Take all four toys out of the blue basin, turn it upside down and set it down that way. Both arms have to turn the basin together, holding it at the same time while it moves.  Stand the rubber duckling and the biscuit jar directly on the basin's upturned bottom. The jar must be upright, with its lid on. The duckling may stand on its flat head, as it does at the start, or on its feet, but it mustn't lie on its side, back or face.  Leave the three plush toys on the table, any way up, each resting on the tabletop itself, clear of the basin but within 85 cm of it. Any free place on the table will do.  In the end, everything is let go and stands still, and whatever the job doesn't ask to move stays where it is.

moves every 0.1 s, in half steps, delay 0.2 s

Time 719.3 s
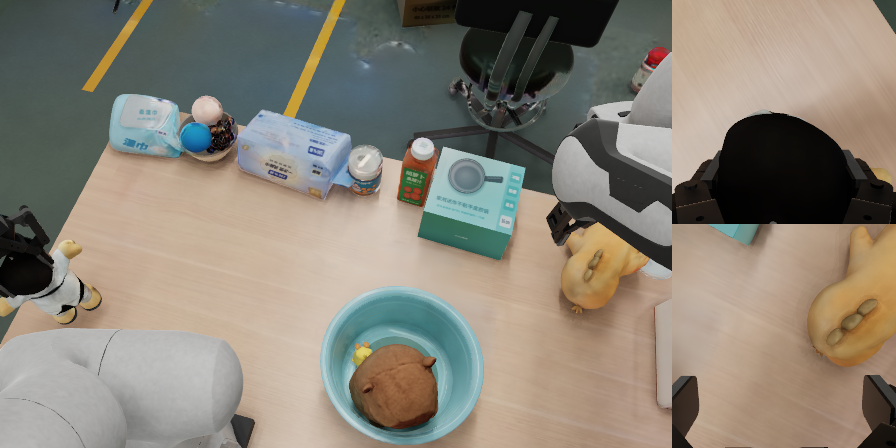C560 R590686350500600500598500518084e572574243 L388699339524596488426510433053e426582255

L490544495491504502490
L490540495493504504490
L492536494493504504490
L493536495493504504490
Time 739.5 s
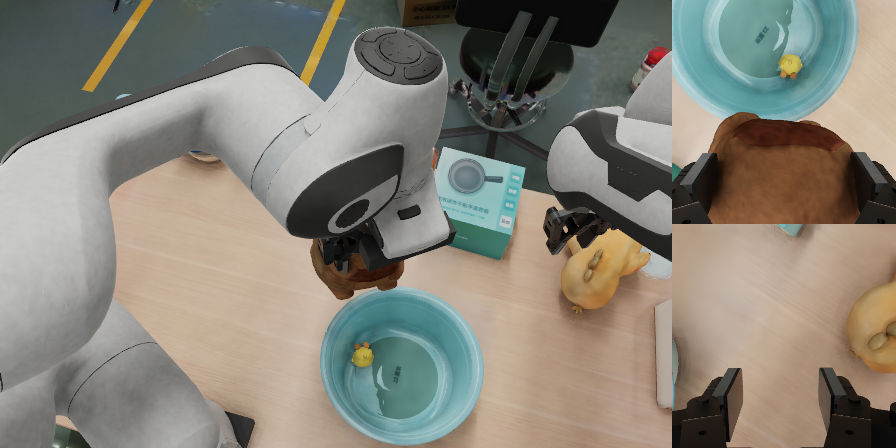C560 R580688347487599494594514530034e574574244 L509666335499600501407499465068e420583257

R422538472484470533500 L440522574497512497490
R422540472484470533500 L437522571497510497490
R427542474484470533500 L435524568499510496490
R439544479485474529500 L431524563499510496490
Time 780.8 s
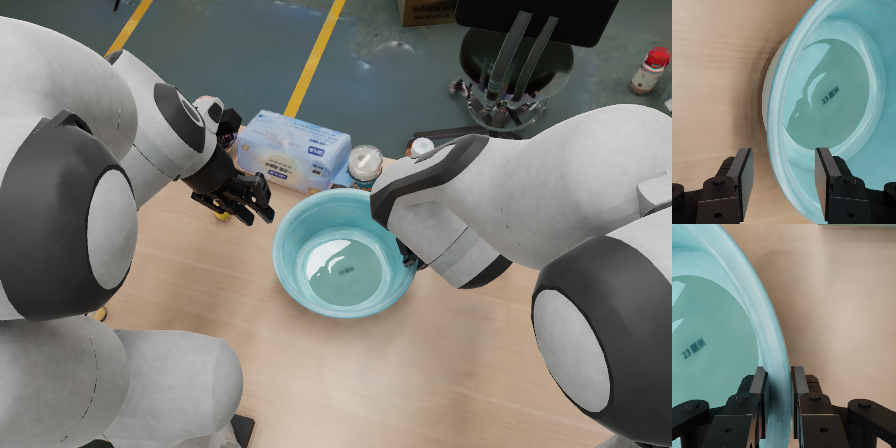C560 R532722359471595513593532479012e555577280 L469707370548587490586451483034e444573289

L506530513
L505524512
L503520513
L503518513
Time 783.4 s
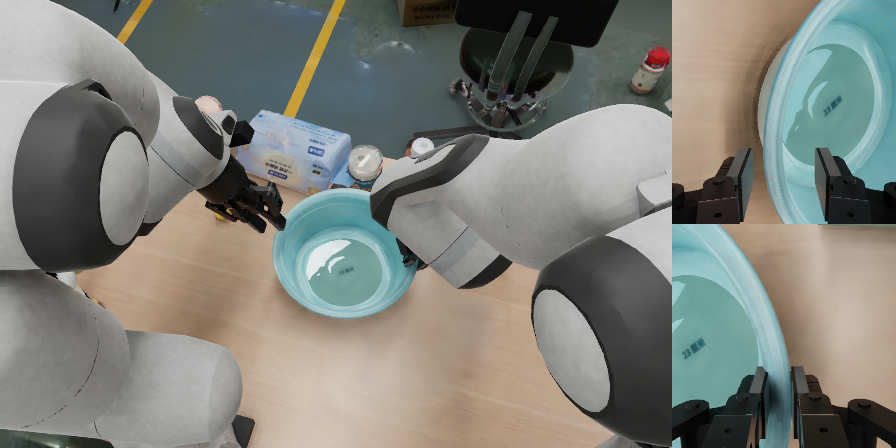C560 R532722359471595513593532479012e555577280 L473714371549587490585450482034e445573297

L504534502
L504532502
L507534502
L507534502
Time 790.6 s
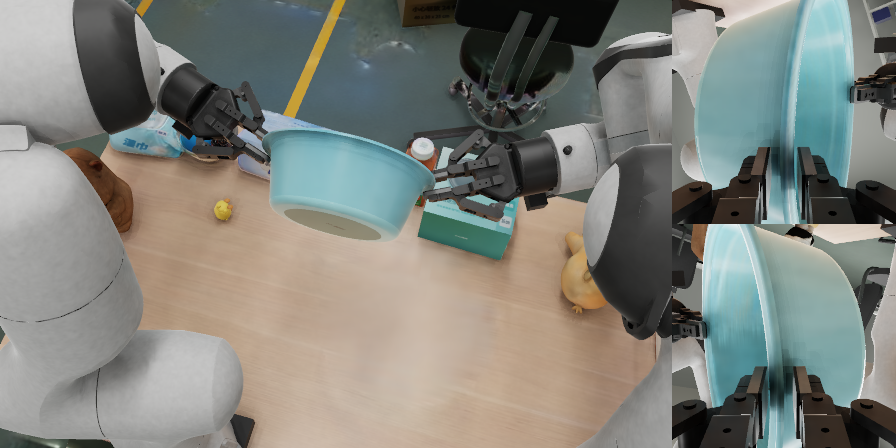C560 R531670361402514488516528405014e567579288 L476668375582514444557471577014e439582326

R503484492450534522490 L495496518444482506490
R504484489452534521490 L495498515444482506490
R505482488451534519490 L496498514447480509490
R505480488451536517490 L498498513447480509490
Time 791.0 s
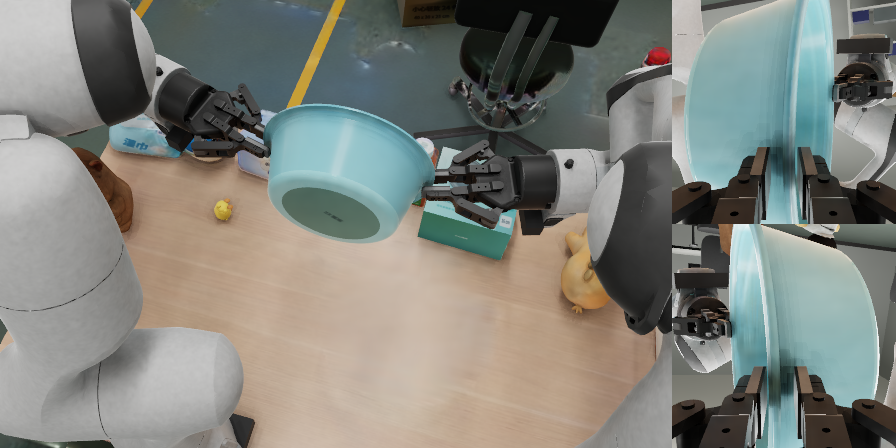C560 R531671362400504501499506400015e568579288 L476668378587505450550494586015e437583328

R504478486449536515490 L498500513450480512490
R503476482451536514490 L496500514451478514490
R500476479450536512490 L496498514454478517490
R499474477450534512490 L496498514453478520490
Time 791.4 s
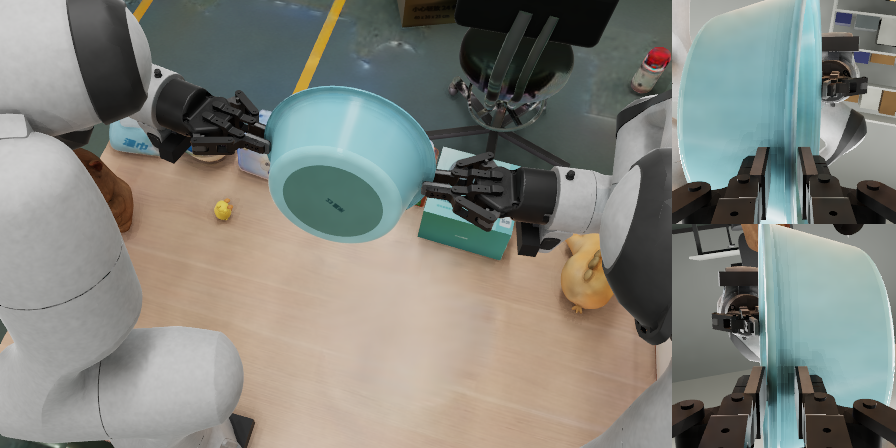C560 R532671364401499517484483403015e569578284 L476668379591501458542518589015e436583328

R496472474450532512485 L496496514454478524490
R500500500500500500493 L500500500500500500490
R500500500500500500495 L500500500500500500488
R498504501504496499495 L498506501503502497488
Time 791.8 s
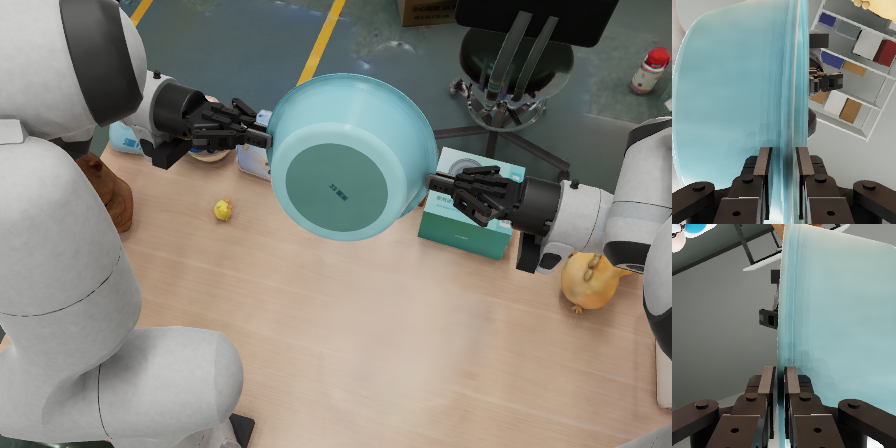C560 R534672365406502533469462413005e571575276 L476667380594500465532539586012e436582326

R497506497 L498510501497502500488
R495502491 L497508503
R495502488 L497508503
R494500487 L497508503
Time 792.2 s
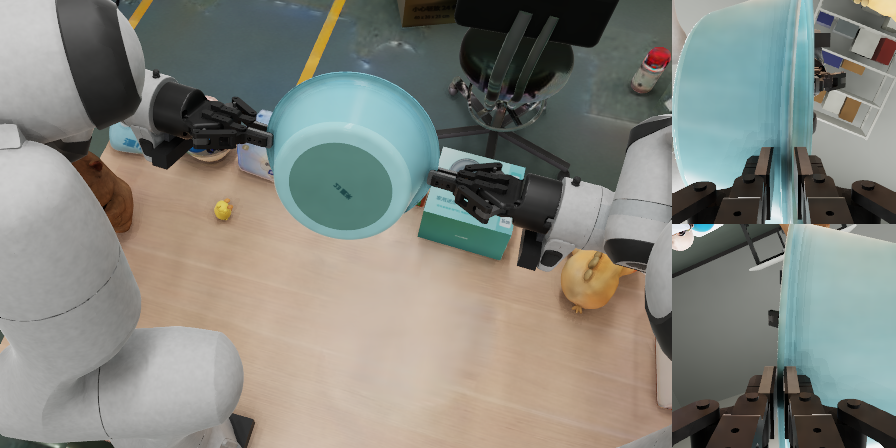C560 R534672367406503534467463413004e572575276 L476667380594500465532537587011e436582325

R494500487 L497508503
R494504487491496505496 L498510504491502502490
R494506484484498506496 L498512504483502505490
R494508481471498509496 L498516504471502507490
R494510478464498510496 L498516504463504509490
R493508477458500513496 L500516506455504510490
R493508474454500514496 L500516506453504510490
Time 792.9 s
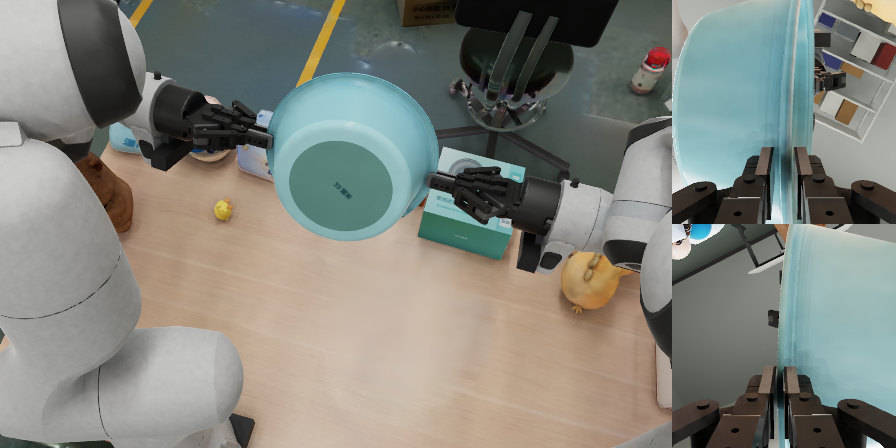C560 R534673366406503533469456416004e571575277 L476668380594499465532544584011e436582326

R493506474451500514496 L501518507451504511490
R495504476451500514496 L504520507450504509490
R497504476451500514496 L504520507450506509490
R497502476450502512496 L505520509450506509490
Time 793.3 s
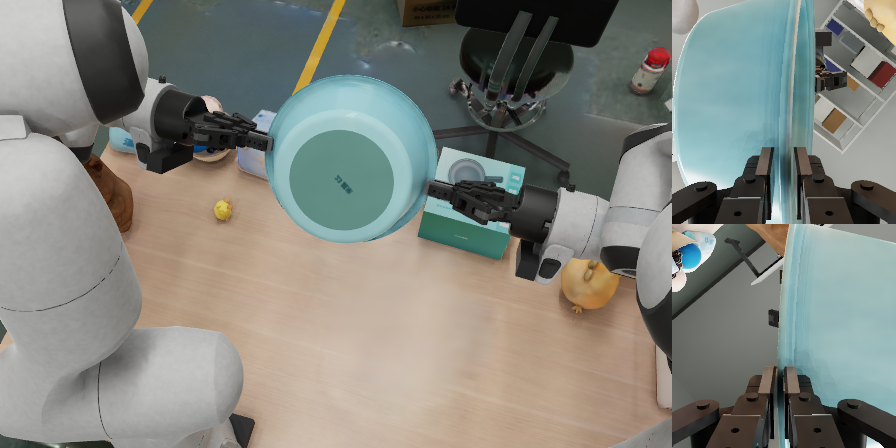C560 R534676364406504533471437427004e571576277 L476669379594497465529563572011e436583328

R497502476450502512496 L505522509450506509490
R497500476451502511496 L505522509450504509490
R497498476451502511496 L504522507450504509490
R497498476452502512496 L504520507450504509490
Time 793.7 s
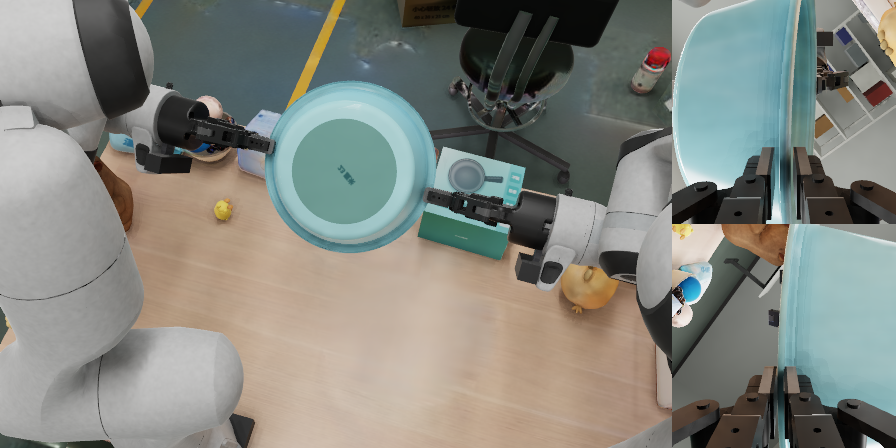C560 R533678363406506533475420445004e571576277 L476672379594494465525580555010e436585331

R495496476452502512496 L504520507450506509490
R497494476452502512496 L504520507450506509490
R497494476451502511496 L505522506450506509490
R499494477451502511496 L504524505450506509490
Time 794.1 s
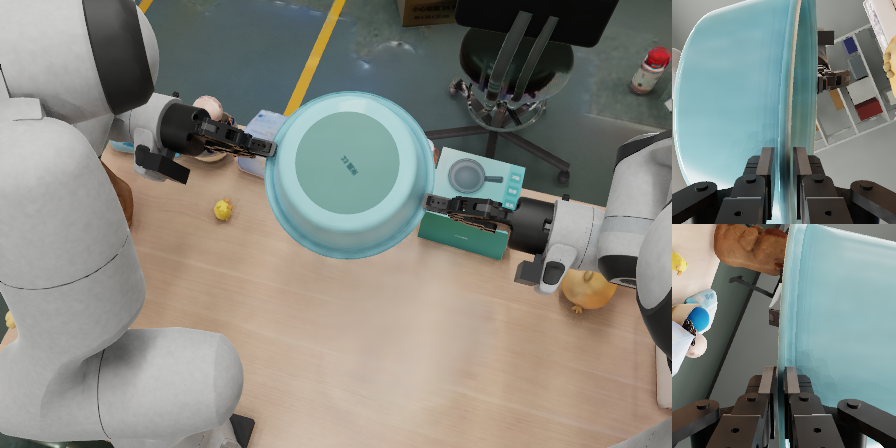C560 R533680361406508532480408465004e571576277 L477674380594491466521592534010e436587334

R497494479452502512496 L504524505453504510490
R497492479454502511496 L503524503453506510490
R498492480461502510496 L503520503460504509490
R498490483467502508496 L503518503466504506490
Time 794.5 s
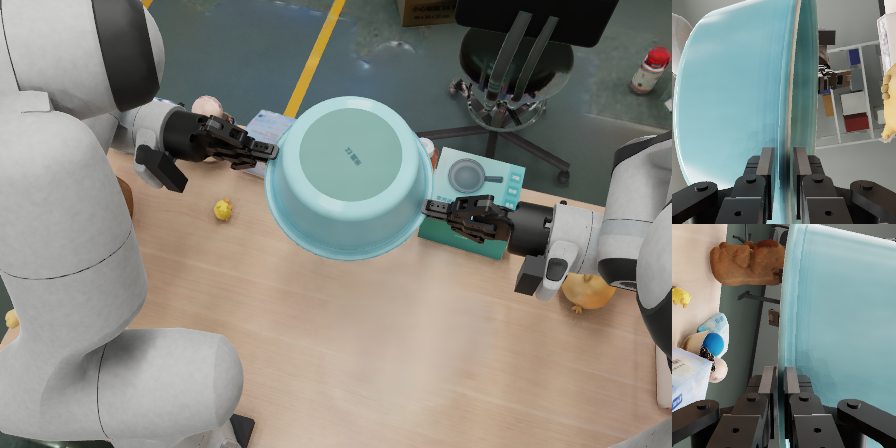C560 R533682359405510531486402488004e571576277 L477677380594489468516598511010e436589337

R500488484477500504496 L503514503477504504490
R499486487486500502496 L503510503486504502490
R499486487493500501496 L503508503492504499490
R501484489 L503506503494504500490
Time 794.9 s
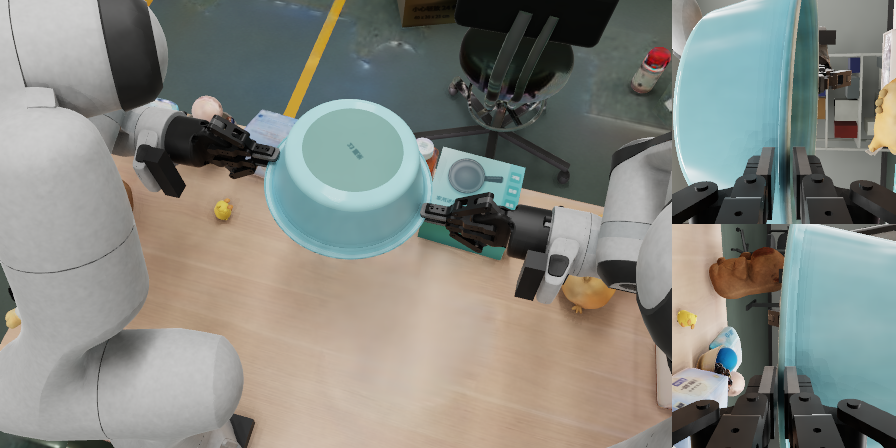C560 R533682358405510530490401502004e571576277 L477679380594488469512599497010e437590339

R501484489 L503506503494504500490
R501484489 L503504503494504500490
R499484490 L503504503
R499484490 L501504504
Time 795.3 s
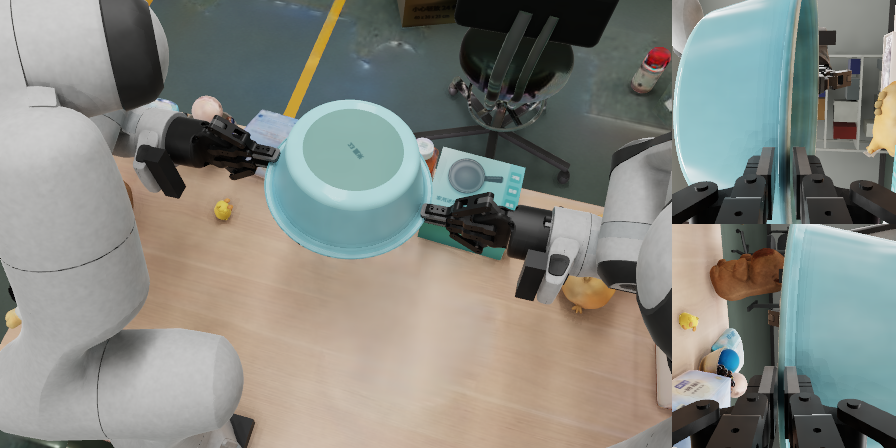C560 R533683358405511530490401504004e571576277 L477679380594487469512599495010e437591339

R496486490 L501504504
R495488491 L498504504
R495492494 L498504504
R495496494 L495504504
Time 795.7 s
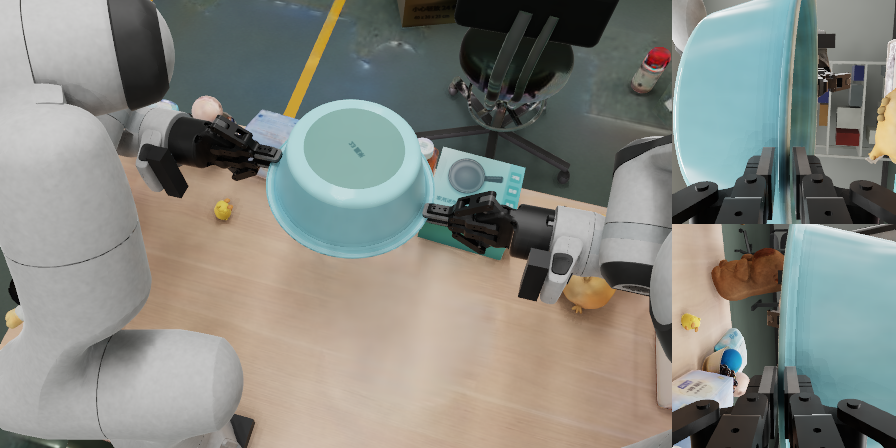C560 R533681358406512531489401506004e572575274 L478679380593486467513599493010e437592341

R495498497 L497504503
R496498495 L497504503
R497498497 L498504504
R497498497 L498504504
L500504503
L500504503
L500504503
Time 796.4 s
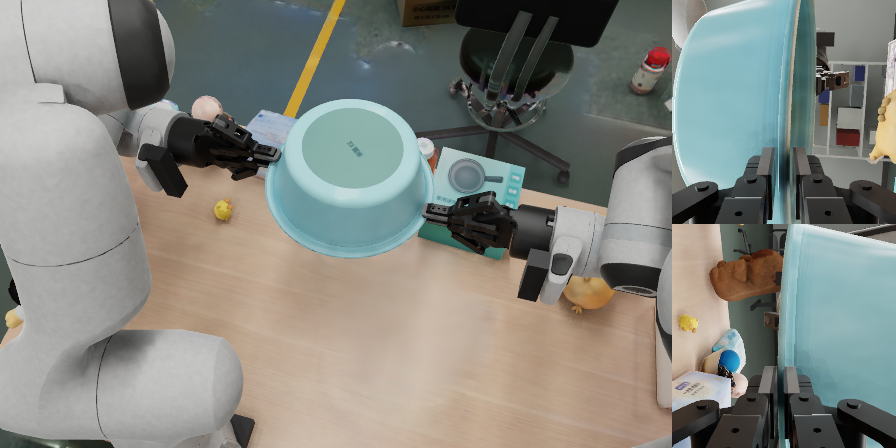C560 R533681357405512530489401505004e572575273 L477679380593486467513599493010e437592341

hold
hold
hold
hold
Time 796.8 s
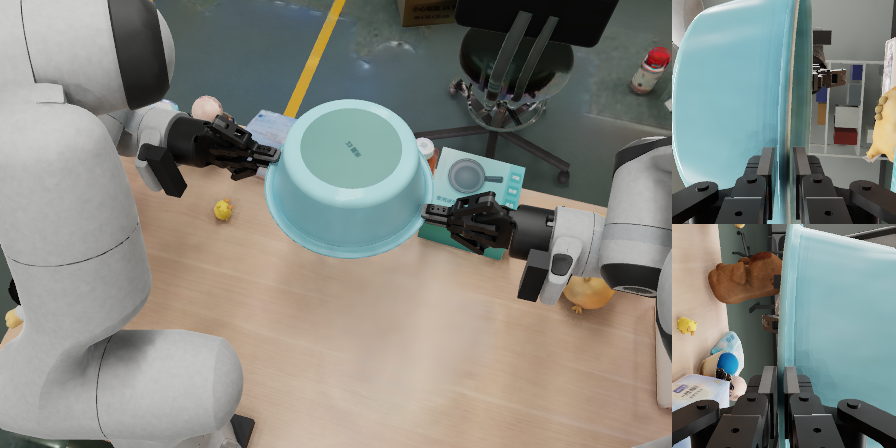C560 R532680357405511530490401505004e572575273 L477680380594486467512599493010e437592341

hold
R501504502 L500500500503500503514
R501504502 L500500500505500509506
R503504500 L500502500510504521506
R505508503 L500496494512506529500
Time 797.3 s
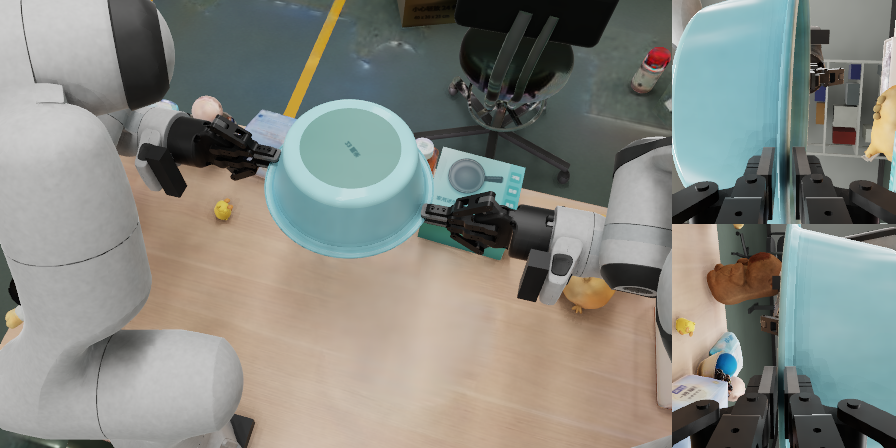C560 R532680356405511529490401505004e572575273 L477681381594488468511599494013e437591340

R510516505 L504494483515510535500
R513522502 L505496469516514539500
R514532498 L507506459515516538500
R517540495 L509516450513514536500
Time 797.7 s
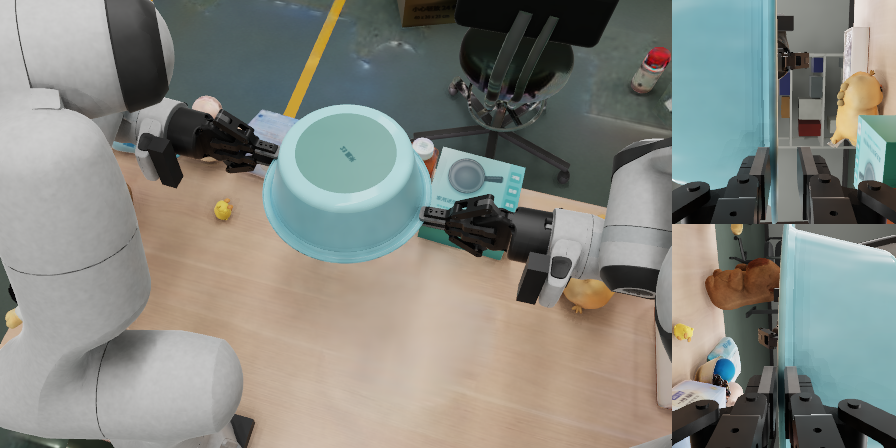C560 R532680355405510528491401504005e572575273 L477684384595503468497600500016e438589337

R519552491497506497495 L511530443507512526484
R521560490496506493495 L511540437505510517484
R522568489494508487495 L510550435502510511485
R522572489494508484495 L510558435503510513500e524496495
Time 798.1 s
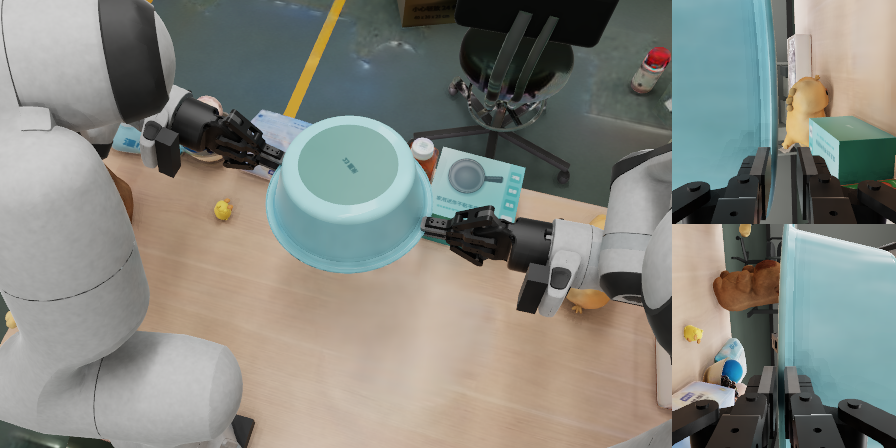C560 R533685353405511528490401505005e571576277 L478688384592522466480598507010e441585331

R523578490493510477495 L511566437506510516495e527494492
R525584489493510471495 L513572438507510520495
R526588493492512467495 L511578443508510522495
R526592496492512464495 L509578444508510522495
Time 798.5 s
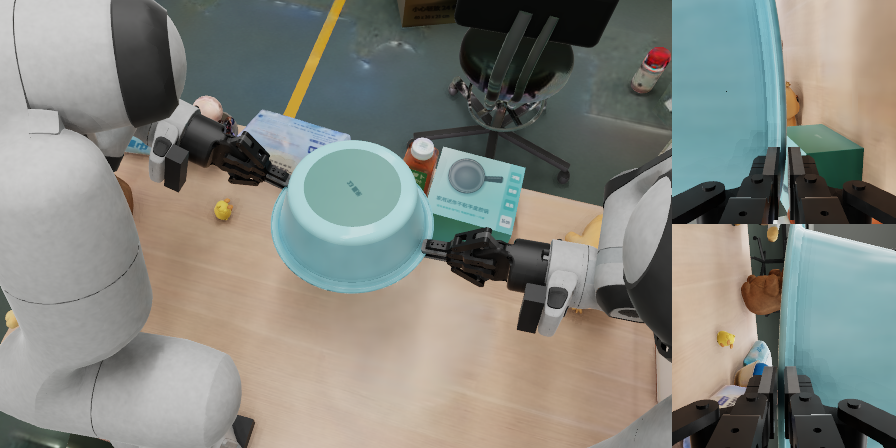C560 R534695349406517529485402509005e570577282 L480697380589530466471595509005e443584330

R526596499491512463495 L508576448510508521495
R525602502493512461495 L507576451510508521495
R525606504491514460495 L506576455510508521495
R525610504491514460495 L506576458508508522494
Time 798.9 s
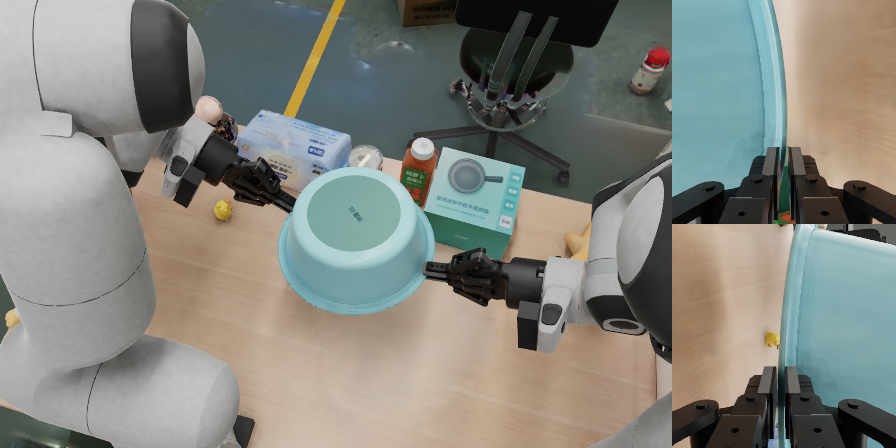C560 R535705345409529529473405513005e570577283 L481709377584544467459590515005e447584330

R525610507491512460495 L505576461507508520494
R524608509490512458494 L504576462509508519494
R523604511490510461494 L504572465506508513494
R522596510491508463494 L504566468504508507494
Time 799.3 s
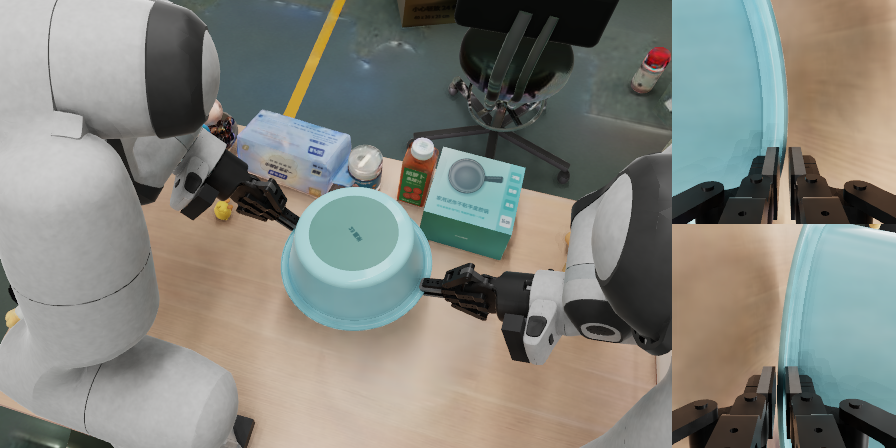C560 R536716344415542531462409518006e567578286 L482721375577557470447582519006e450585331

R522578513492506470494 L503548470501508502494
R523572514495504473494 L505540472499508498494
R523566517496504477494 L506532476499508496494e525522526
R524564519497506479494 L508528479499508496494e524522524
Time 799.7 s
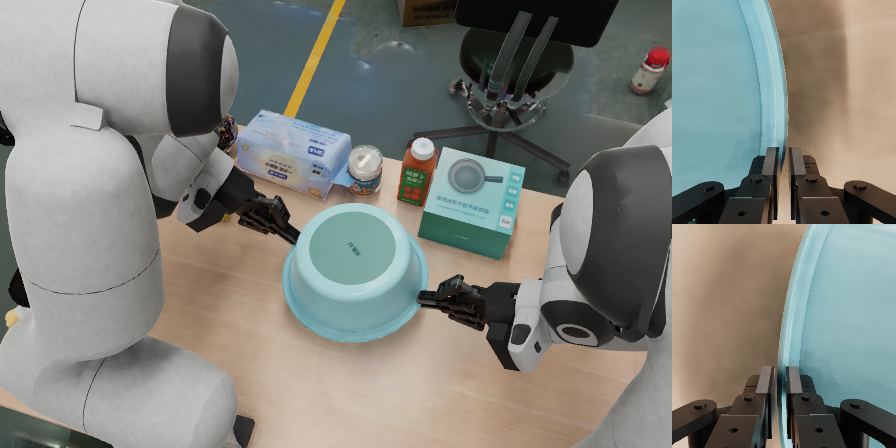C560 R535725343420552531453414522006e564580291 L481730374573563471441578522006e453587334

R523558520497506479494 L507522481499508496494
R523556520497504481494 L507518481499508496494
R523554520497504481494 L507516481498508494494
R521552521498504483494 L507516481498508494494
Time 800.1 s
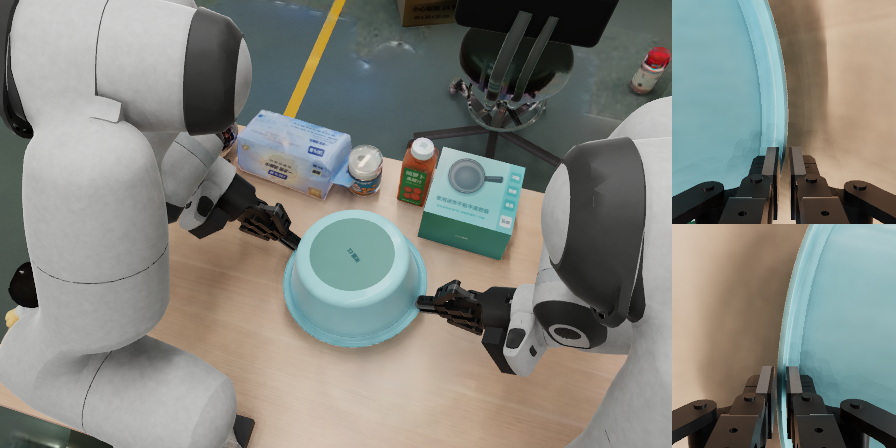C560 R536729343422554532451416523006e562582295 L481735374572563472441578522006e455590337

R520550520498504483494 L507514481498508494494
R521548518497504484494 L507512481498508494494
R521546518498504486494 L507510481499508493494
R521540518498504486494 L507506481499508493494
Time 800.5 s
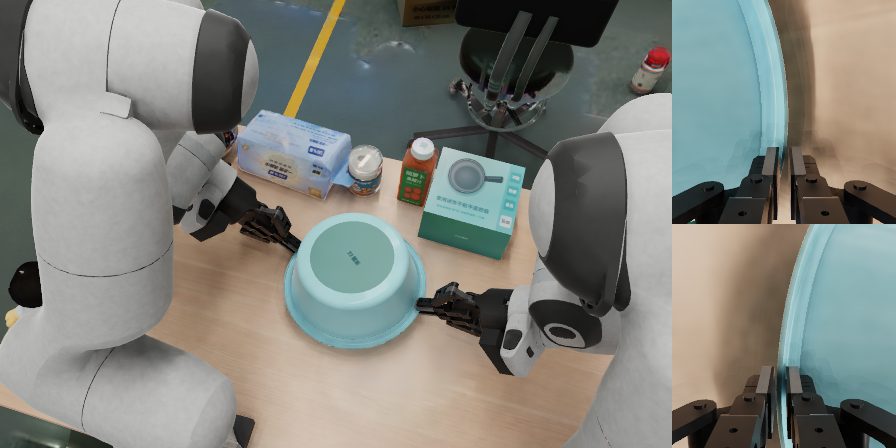C560 R536732343423555531450417523006e561584297 L481737374572563471441578521006e456592339

R521538518499504487494 L507502481500508494494
R520534517499504487494 L507498481499508493494
R520532517499506487494 L508496482500508494494
R520530517499506487494 L508496482499508493494
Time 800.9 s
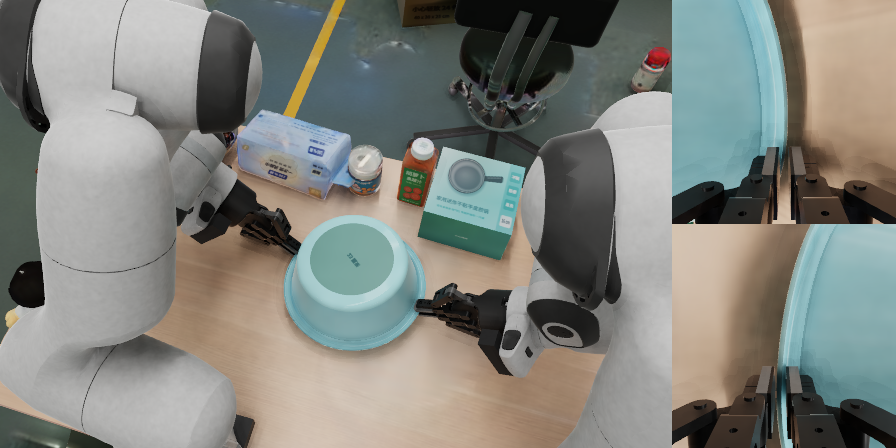C560 R536733343423556531449417523006e560585299 L481739374572563471440578521006e457593340

R520530517499506487494 L508496479499508493494
R519528515498504486494 L508496479498508494494
R513522512496502490493 L507498481499506496494
R505512509498500494493 L504496486499506496495
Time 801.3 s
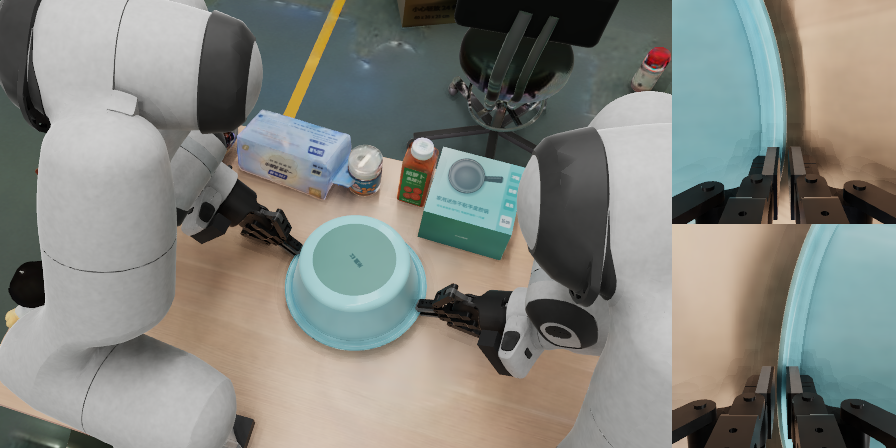C560 R537735344425557532448418523007e560586300 L482739373572563471441578522005e457593341

R498504504 L502496490
R494498502 L501494492
R493494501 L500494494
R493492501 L502496496
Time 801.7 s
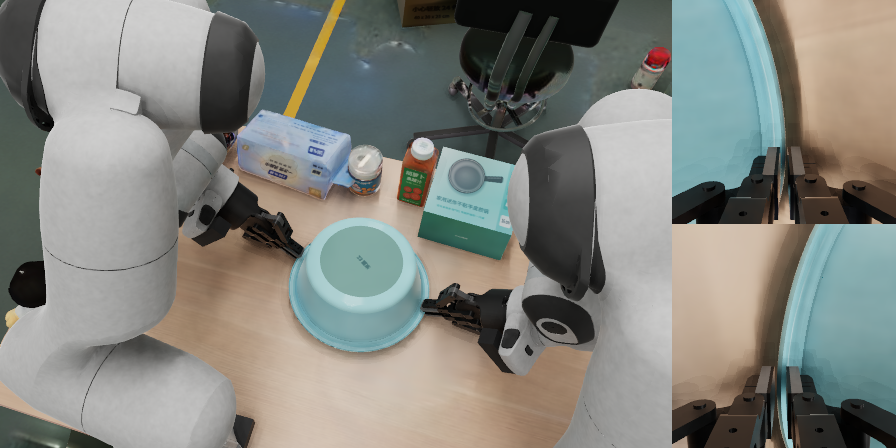C560 R539738345427561532444421524007e559587302 L482739372573561470443579523005e457593341

R493492501 L502496496
R494492500 L503496497
R494492500 L503496497
R494492500 L504498499
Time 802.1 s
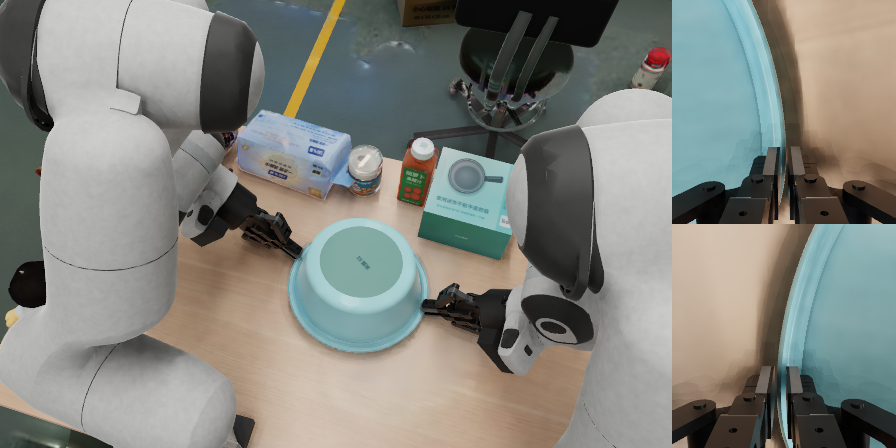C560 R539738345427561532444421524007e558587302 L482739372573561469444579523005e457593341

R496492501 L504498499
R496492501 L504498499
R496492501 L504498499
R496492501 L504498499
R496492501 L504498499
R497490500500502503514 L503496497498498501514
R497488500500500503509 L502494499498498501511
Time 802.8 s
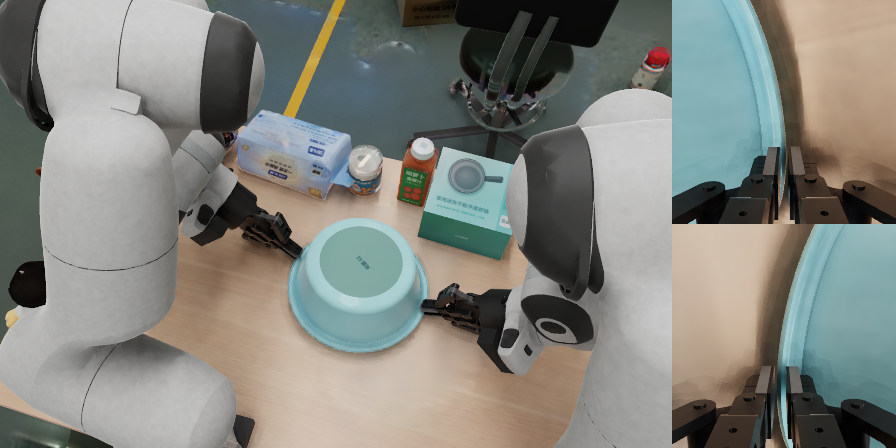C560 R539738345427561532444421524007e558587302 L482738372573561469444579524005e457593341

R502484499501500502509 L498490501498498501511
R505480496 L493488504
R521464487503496500500 L475476514503500503500
R534446478503492497500 L462460520504502505500
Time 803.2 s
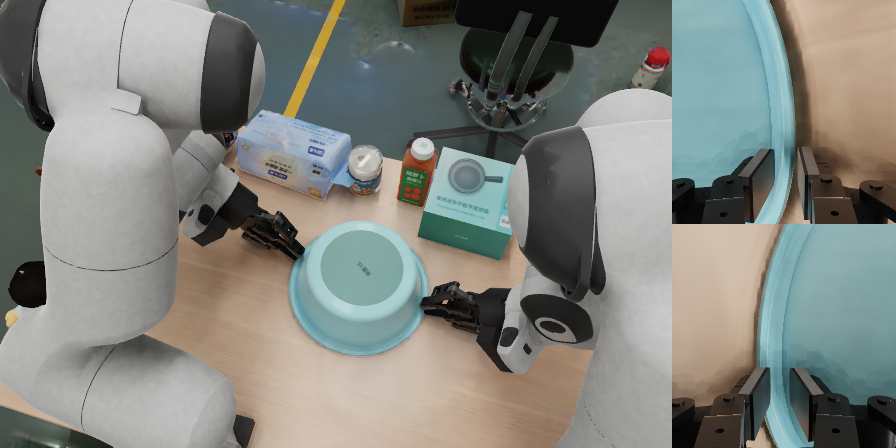C560 R539738346427561532445421525016e559586301 L482738371573560467445580524016e457593341

R536422474505478490500 L457452524511514504500
R534402475508470482500 L460448527518524505500
R524414479511474485500 L471460528517520504500
R514408480512472484500 L479464524521524503500
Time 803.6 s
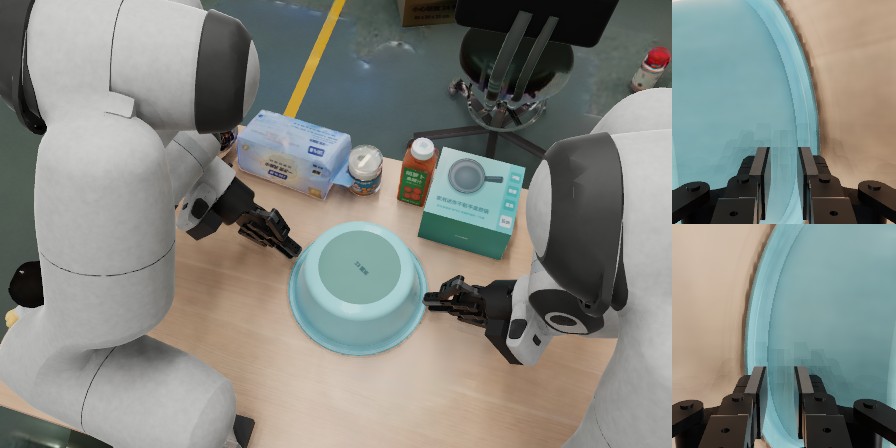C560 R541732346427562527441422521016e561583295 L480733370571559462448580528016e456591339

R510410472513466481500 L480466520524530503500
R512436468508470482500 L479476518521524503500
R507434478510468481500 L479472521523528501500
R503432482510462478500 L476468521525532502500
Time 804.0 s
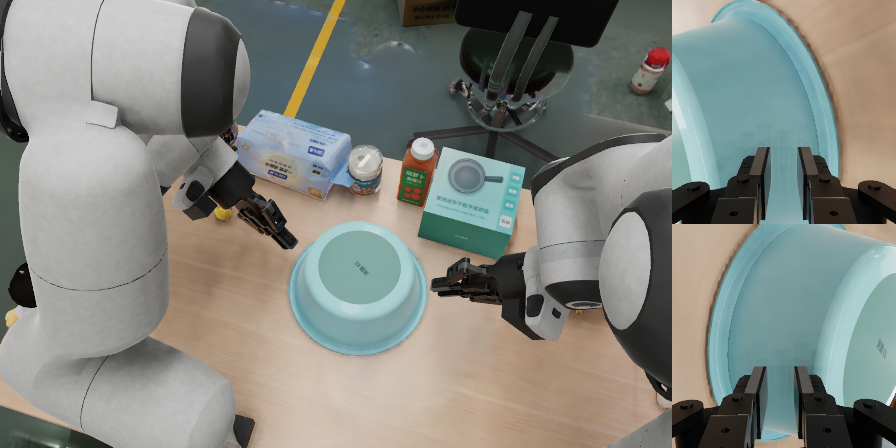C560 R542719346429567519433426507016e567576278 L479727371565562456453578541016e455588335

R495434494510456475500 L471462525528540499500
R488432508513454473500 L471458528531542499500
R481440527515452471500 L469458535531544499500
R476450540515452471500 L468462539531544499500
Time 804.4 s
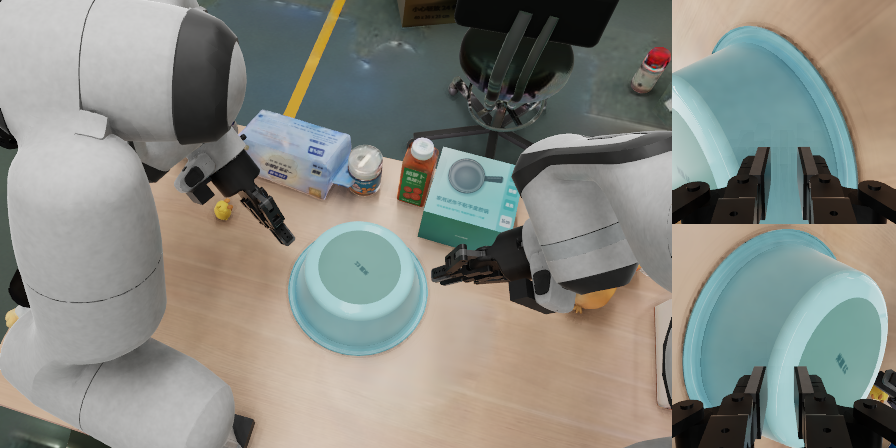C560 R540708346433573509426433491016e570573265 L478723370556566450463574556016e455585331

R471466552512452471540 L466468540530544498500
R469478559510452472540 L466474543531544496500
R467488563508452472540 L464480544531544496500
R470496569506452471540 L464482544531546496500
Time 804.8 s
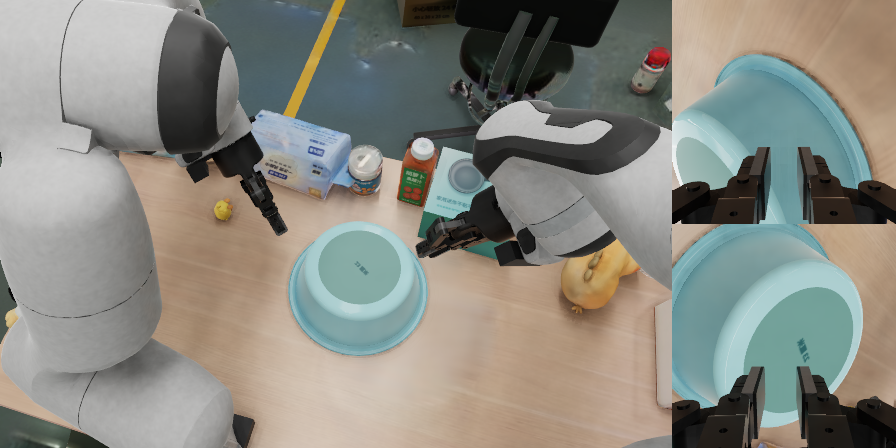C560 R533697353442581501423445468024e570573260 L476717373544571445480567571016e454583327

R474506573505452469540 L463484549531546496532
R475510578504452468533 L464484553531546496532
R476516582504450468522 L462486557531546496532
R480518587504450468510 L462488560533546498520
